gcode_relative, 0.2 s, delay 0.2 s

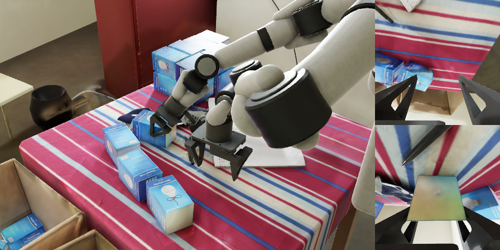R 591 42 44, 53 11 -84, -20 98 0, 66. L 301 193 132, -2 1 -100, -100 -2 2, 89. Camera -67 836 755, 47 -68 -56, -82 -57 0

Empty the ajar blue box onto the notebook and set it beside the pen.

T1 G91 G1 X-3.6 Y-1.5 Z22.1 A0.3 B-2.5 C0.2 S62.4
T2 G91 G1 X-0.4 Y-0.2 Z0.1
